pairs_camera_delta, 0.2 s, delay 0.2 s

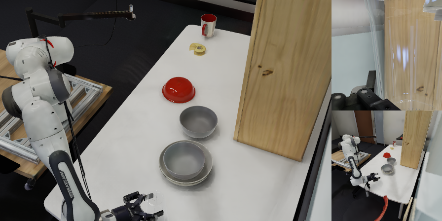R -30 329 1488, 89 -27 37, -45 -61 65, 75. Camera 1406, 0 -71 -70

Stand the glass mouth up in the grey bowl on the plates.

position x=-1 y=-8 z=-2 rotation rx=+1.3 ry=+0.1 rz=-0.1 grip=-40
